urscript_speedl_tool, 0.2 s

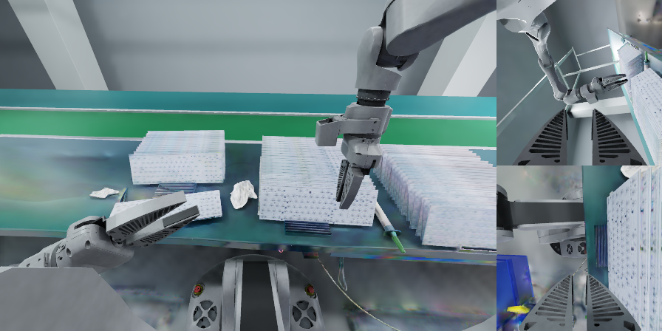R 241 373 361, -2 98 -17, 12 17 98, 24. L -105 248 224, 89 -30 34, 18 93 33, 45. Base. Camera 569, 0 59 81, 100 0 0

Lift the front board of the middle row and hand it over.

speedl(in_tool([0.000, 0.000, 0.000, 0.00, 0.00, 0.00]), a=5) # right
rq_move(205) # right
speedl(in_tool([0.000, 0.000, 0.000, 0.00, 0.00, 0.00]), a=5) # left
rq_move(160) # left
set_base([0.051, 0.004, 0.01])
